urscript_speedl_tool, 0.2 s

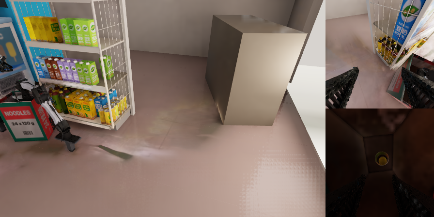R -1205 899 1459, -20 98 1, 4 -1 100, 60. L -1387 617 1675, 71 48 51, 59 -1 -81, 94. Camera 1074, 0 53 85, 100 0 0

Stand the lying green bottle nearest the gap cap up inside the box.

speedl(in_tool([-0.013, -0.031, -0.222, -0.12, 0.43, 0.41]), a=5) # right
rq_move(92) # right
speedl(in_tool([0.000, 0.000, 0.000, 0.00, 0.00, 0.00]), a=5) # left
rq_move(0) # left
